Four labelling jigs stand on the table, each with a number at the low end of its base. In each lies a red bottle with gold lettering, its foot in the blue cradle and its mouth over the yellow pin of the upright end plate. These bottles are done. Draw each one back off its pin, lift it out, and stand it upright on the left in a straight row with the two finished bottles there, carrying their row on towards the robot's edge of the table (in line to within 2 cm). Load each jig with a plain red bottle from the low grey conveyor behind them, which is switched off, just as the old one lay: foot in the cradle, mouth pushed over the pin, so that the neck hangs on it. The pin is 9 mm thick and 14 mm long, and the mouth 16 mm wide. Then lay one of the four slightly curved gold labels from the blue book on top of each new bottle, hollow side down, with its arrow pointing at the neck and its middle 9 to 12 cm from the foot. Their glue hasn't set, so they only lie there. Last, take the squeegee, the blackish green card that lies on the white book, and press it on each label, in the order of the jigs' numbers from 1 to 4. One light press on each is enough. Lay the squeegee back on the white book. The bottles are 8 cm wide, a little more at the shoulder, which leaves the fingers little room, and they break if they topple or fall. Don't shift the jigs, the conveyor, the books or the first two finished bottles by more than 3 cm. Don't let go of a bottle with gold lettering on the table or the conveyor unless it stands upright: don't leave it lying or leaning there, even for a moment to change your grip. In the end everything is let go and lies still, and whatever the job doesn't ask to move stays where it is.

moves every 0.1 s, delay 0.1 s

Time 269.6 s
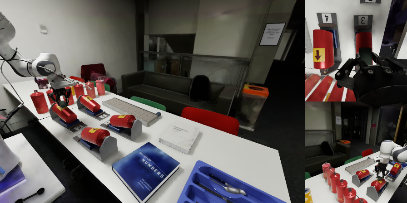C525 R342603458502600499446501416046e330464367

R490499498
R490497498
R490496498
R492496498
R495496498
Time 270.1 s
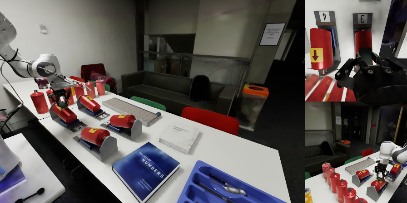C525 R341604458501600499445500416046e330464368

R498496498
R499497498
R500497497
R500499497
R500500496
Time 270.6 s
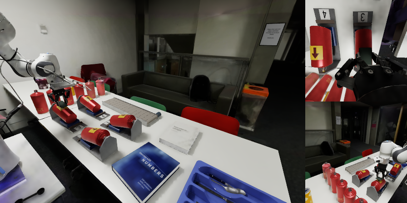C525 R339603459500600500447500415046e330464368

R500500496
R500500497
hold
hold
hold
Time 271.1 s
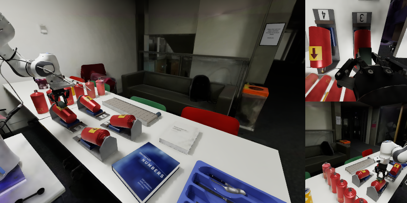C525 R339603457500600499447499415046e330464367

R500502501
R499504501
R499507502
R498510503
R498512504
R497514505
R497515507
R497516508
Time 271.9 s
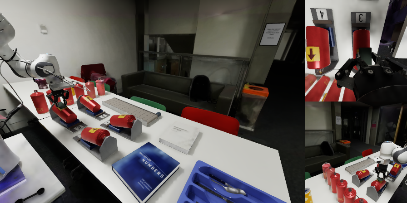C525 R339604456500600498447498415046e330464368

R497516509
R497515509
R498512509
R499510509
R499508509
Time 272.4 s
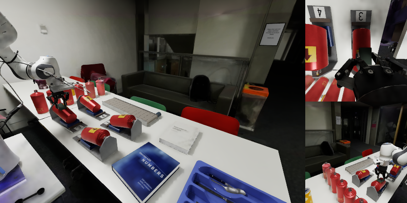C525 R338607456500600498448498415046e330465370

R499508509
R499508509
R499508509
R499508508
R499508508
R500503507
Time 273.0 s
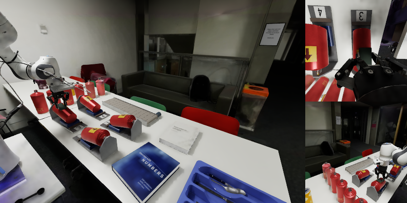C525 R338607457500600498448498415046e330465370

R502499505
R508488508
R515476511
R528469524
R539464533
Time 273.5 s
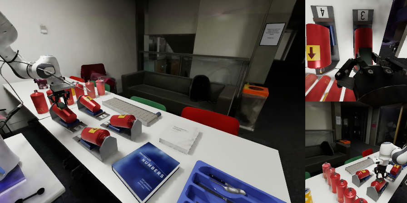C525 R339605460500600500447500415046e330465371

R551469550499501500490
R558476564
R559489572
R558501576497500500490
R548513570496500500490
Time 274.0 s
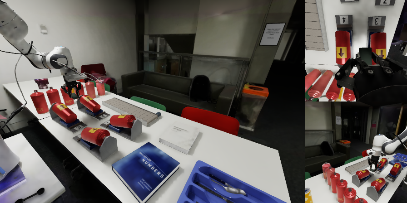C525 R357593478501600503445502417046e334467377

R540519562496500501490
R528524548496500501490
R519525537497500501490
R512524524
R507521515
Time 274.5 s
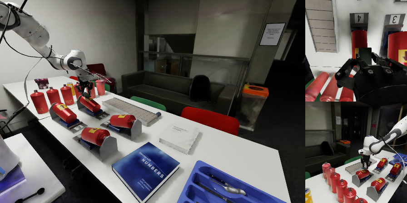C525 R367599495500600501444501417046e339476394

R505516509
R503511507
R503508507
R502507507
R503507507
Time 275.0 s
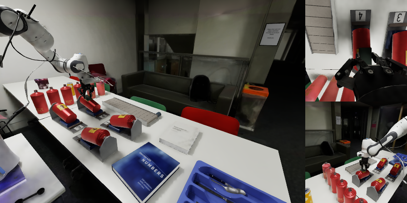C525 R368606498500600499444499417046e341480400

R503508506
R503508506
R503508506
R503508506
R503508506
R503508506
R503508506
R503508506
R503508506
R502508506
R502508506
R504503505
R505499504
R512487500
R519475495
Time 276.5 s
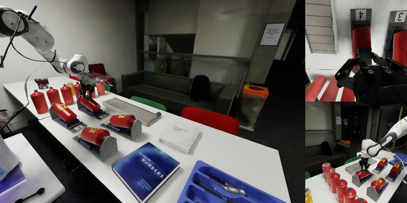C525 R367607498500600499444499417046e341480400

R535467484499500498490
R549460472
R566463457497501497490
R577469446496501496490
R584478436495501495490
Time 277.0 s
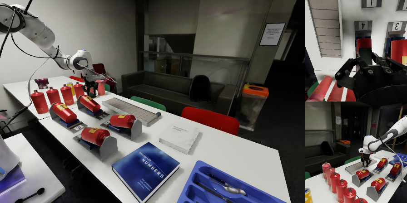C525 R381598494501600500443501418046e343478395

R586484431494501495490
R585487430494501495490
R584487431494501495490
R584486433494501495490
R583486434494501495490
